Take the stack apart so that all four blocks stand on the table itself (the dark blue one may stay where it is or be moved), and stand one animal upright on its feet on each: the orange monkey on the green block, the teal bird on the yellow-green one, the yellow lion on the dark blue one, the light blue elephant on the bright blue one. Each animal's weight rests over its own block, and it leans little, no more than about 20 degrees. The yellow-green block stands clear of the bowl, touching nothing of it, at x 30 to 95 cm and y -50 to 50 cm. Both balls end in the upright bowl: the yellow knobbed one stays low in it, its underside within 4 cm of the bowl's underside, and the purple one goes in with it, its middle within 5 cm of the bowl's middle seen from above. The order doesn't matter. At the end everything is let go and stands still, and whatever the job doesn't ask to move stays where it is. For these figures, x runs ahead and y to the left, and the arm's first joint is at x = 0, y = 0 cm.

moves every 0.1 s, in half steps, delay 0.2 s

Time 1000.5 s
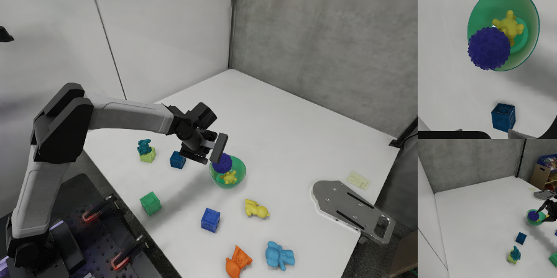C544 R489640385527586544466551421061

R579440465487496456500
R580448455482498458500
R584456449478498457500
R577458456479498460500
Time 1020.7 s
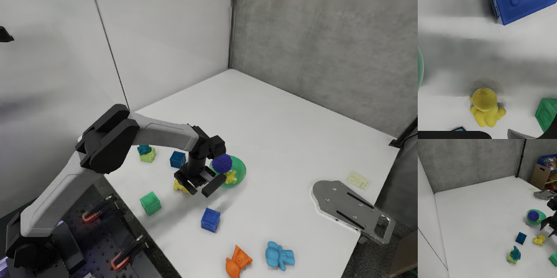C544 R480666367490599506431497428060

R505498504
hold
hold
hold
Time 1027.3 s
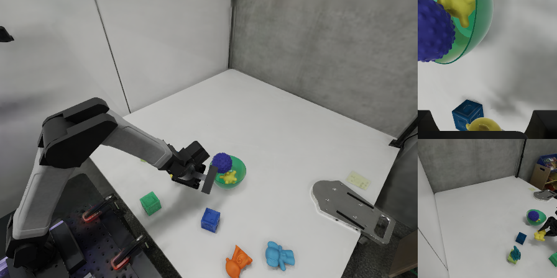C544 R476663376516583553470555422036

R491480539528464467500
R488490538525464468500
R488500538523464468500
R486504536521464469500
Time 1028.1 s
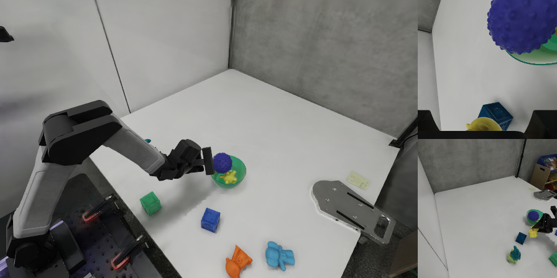C544 R477658388523556580520577440036

R483506534520466464500
R479508531518468464500
R476510528518468464500
R475508525518468464500
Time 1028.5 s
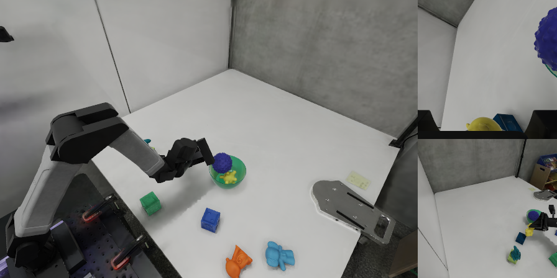C544 R476655396521538590547577456036

R474508523516470463500
R472508522516470463500
R470508522517470461500
R469512519516472463500
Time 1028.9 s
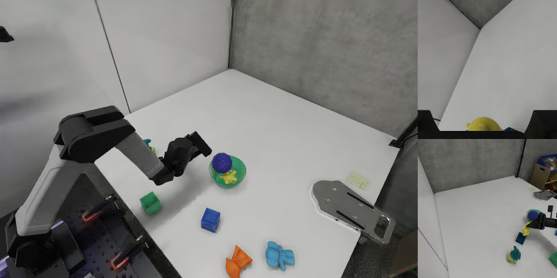C544 R475652400516525595565570471036

R470516515514474463500
R478530510509480471500
R485542506506486481500
R492544504504490489500
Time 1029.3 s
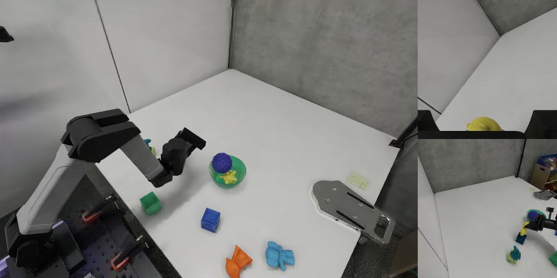C544 R471650404509512599581557486036

R497536503502492494500
R500526506502494494500
R504518508502494492500
R506518508502494492500
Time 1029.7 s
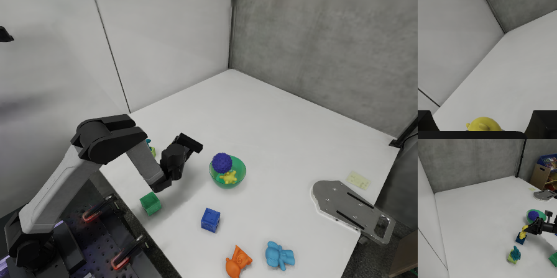C544 R469656403506511599583555489036

R506520508504494493500
R506514508504494493500
R506510508504496493500
R506504508504496493500
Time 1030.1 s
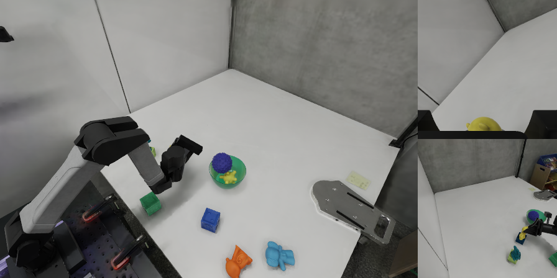C544 R469658403506511599583555489036

R506504508504496495500
R506506508502496494500
R506506508502496494500
R504504506502496494500
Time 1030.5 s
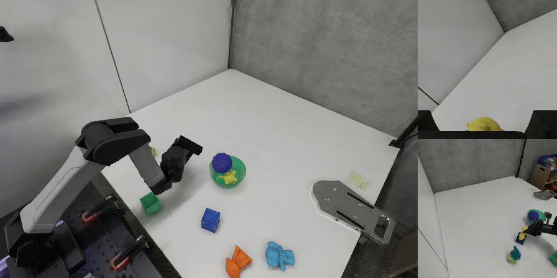C544 R469658403506511599583554490036

R503504503
R502504501
R503504499
R503504499
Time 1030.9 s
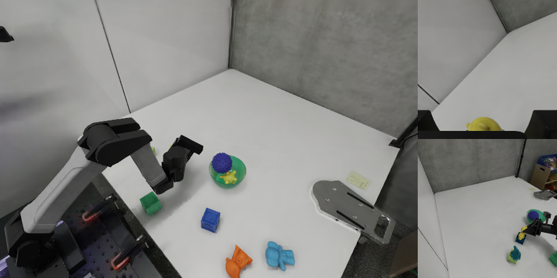C544 R469658404504509599584553492036

R503504499
R503504499
R503504499
R503504499
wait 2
R503502499500502500538
R501502498500502500538
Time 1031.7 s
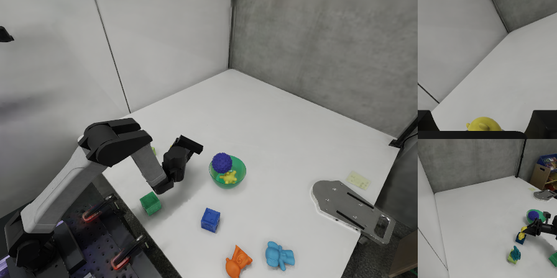C544 R469659405503509600585552492036

R501498498499500502526
R502492501502500501505
R502490501
R502492501
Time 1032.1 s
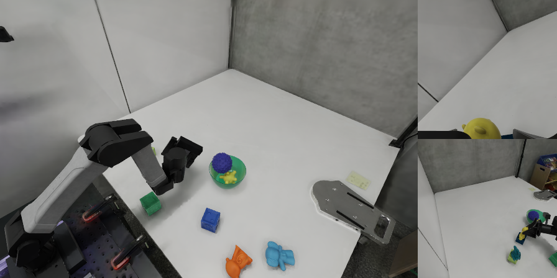C544 R469660404503510599585552492074

R502492501
R502492501
R502492501
R502492501
R502494501
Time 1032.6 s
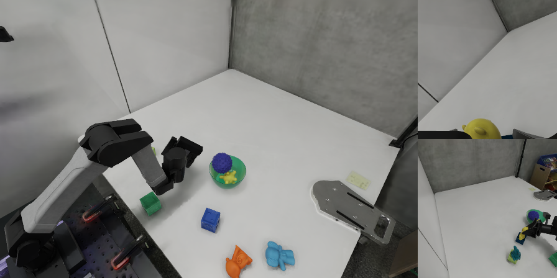C544 R469660404503510599585552492074

R500494500
R500494500
R500496500
R500496500
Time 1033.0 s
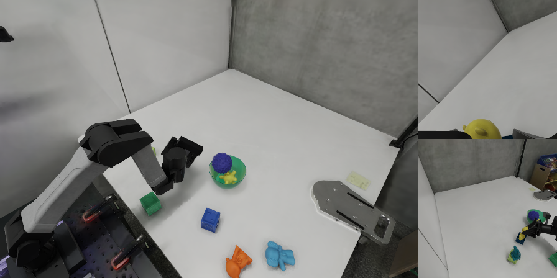C544 R469660404503509599585553492074

R500496500
R500496500
R500496500
R500496500
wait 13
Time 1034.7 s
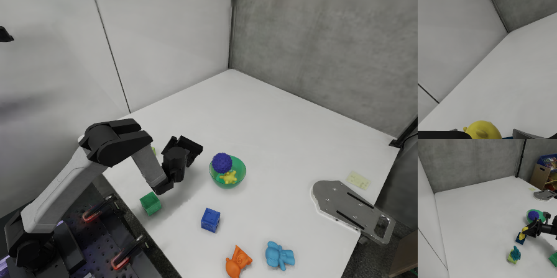C544 R469659404503509600585552492074

R513464485501502498500
R526426473504504495500
R528416465504504493500
R528430461504502495500
R516464457
